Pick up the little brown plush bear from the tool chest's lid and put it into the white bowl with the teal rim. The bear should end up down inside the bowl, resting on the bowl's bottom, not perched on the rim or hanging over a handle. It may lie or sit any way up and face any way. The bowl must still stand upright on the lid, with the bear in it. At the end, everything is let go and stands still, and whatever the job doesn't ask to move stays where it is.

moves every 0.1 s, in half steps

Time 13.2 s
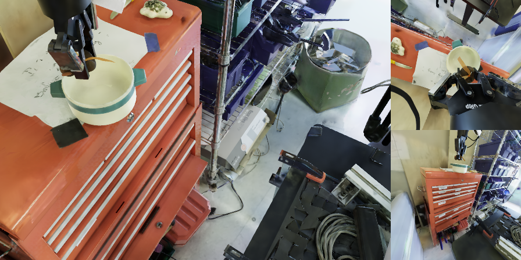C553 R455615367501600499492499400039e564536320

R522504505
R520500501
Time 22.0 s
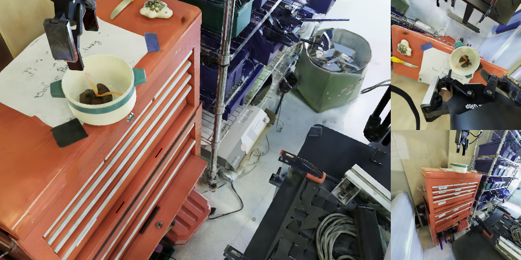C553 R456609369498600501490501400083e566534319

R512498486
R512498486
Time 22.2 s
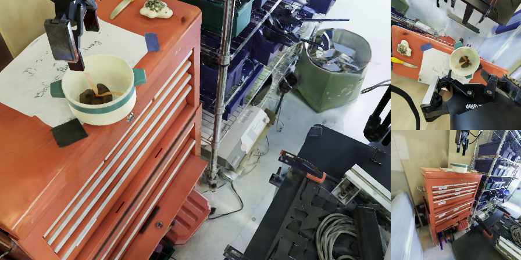C553 R456609369499600501490501400083e566534319

R509498487
R506496489
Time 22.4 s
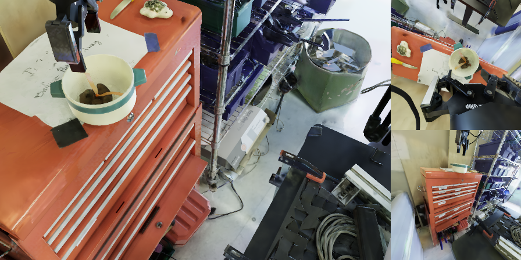C553 R457609368500600500491500400083e566534319

R503496490
R503494495
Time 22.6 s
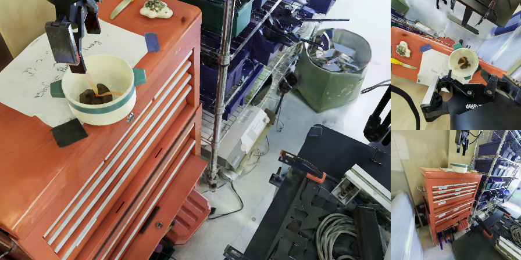C553 R457609368500600500491500400083e566534319

R502494496
R504496497
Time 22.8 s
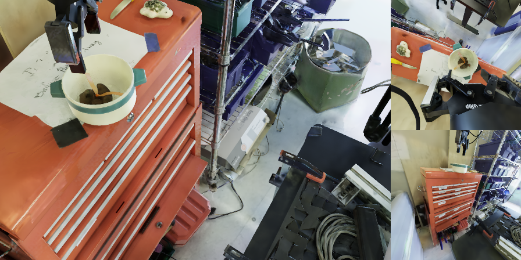C553 R457609367500600500491500400083e566534319

hold
hold
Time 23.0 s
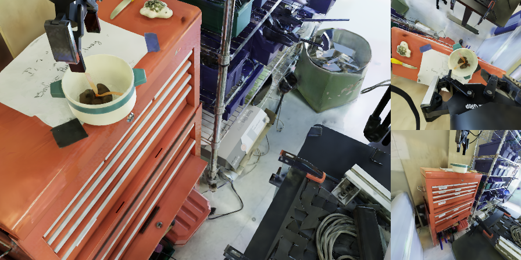C553 R457608367500600500490500400083e566534319

hold
hold
hold
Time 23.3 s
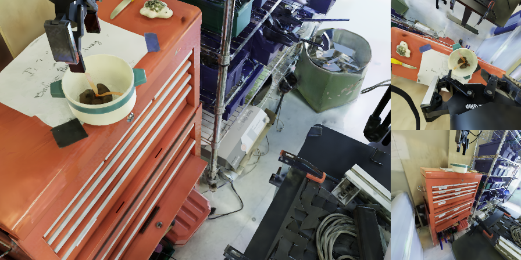C553 R457609367500600500490500400083e566534319

hold
hold
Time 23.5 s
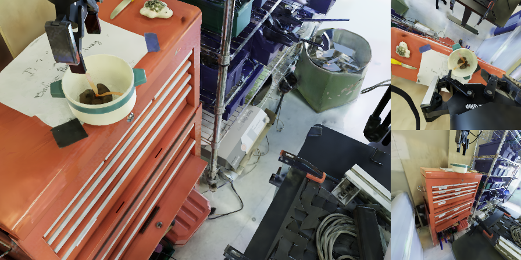C553 R457609367500600500490500400083e566534319

hold
hold
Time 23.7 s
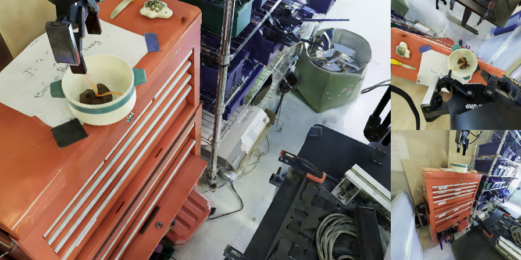C553 R457609367500600500490500400083e567534319

hold
hold
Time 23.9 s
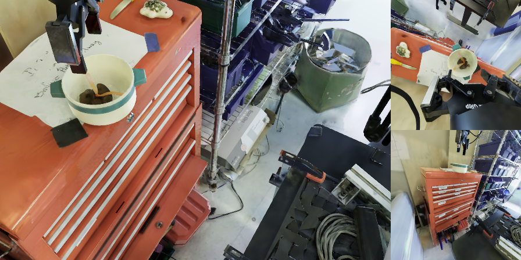C553 R458609367500600500490500400083e567534318

hold
hold
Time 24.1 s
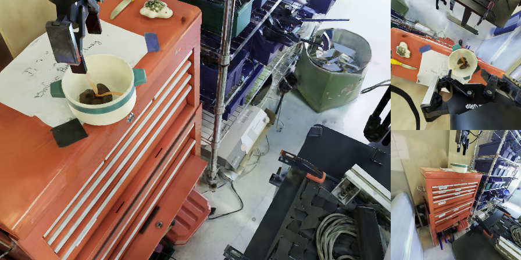C553 R458609367500600500490500400083e567534318

hold
hold
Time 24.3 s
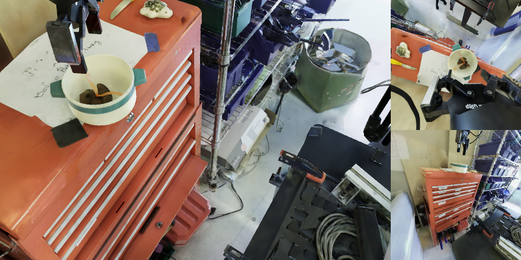C553 R458609367500600500490500400083e567534319

hold
hold
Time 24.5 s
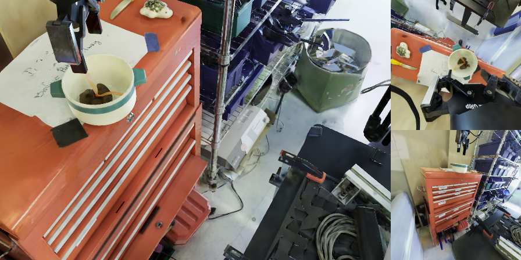C553 R458609367500600500490500400083e567534319

hold
hold
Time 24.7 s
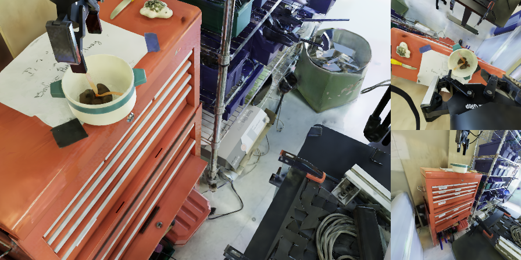C553 R458609367500600500490500400083e567534319

done
